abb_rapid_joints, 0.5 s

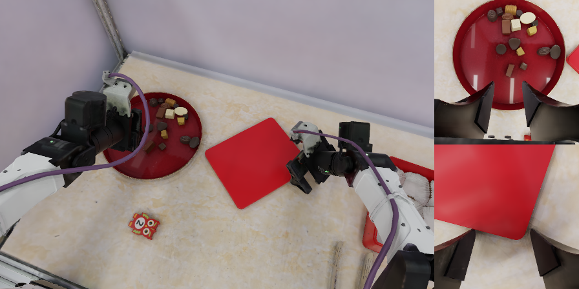R joints 13 136 110 -36 -28 -47, 513 -126 22, 26 56 -79, 91 -41 1, 89. L joints 2 86 58 -12 0 0, 415 322 139, 76 3 -65, 3 -100 0, 45. Camera 152 1 750, 43 15 -89, 33 -94 0
T_ROB_R: MoveAbsJ [13.3,136.3,109.6,-36.5,-28.0,-46.6], vmax, fine, tool0;
T_ROB_R: g_MoveTo 89.2;
T_ROB_L: MoveAbsJ [1.8,86.1,58.1,-11.5,0.3,0.1], vmax, fine, tool0;
T_ROB_L: g_MoveTo 45.3;

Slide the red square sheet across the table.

T_ROB_R: MoveAbsJ [13.1,143.9,122.8,-44.6,-33.8,-51.4], vmax, fine, tool0;
T_ROB_L: MoveAbsJ [1.8,86.1,58.1,-11.8,0.3,0.1], vmax, fine, tool0;
